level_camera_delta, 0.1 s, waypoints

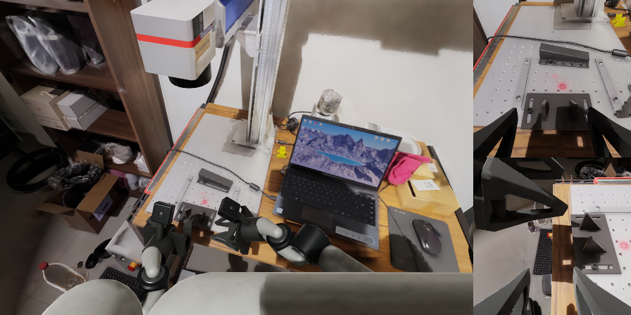R -41 583 285, -84 50 21, 24 0 97, 39. L -141 567 314, 21 35 91, 97 3 -23, 63. Base. Camera 692, 1 73 69, 100 -2 0

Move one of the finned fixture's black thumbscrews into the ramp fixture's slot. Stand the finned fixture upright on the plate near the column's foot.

R500501499500502500501 L500500500500501501501 B520500499
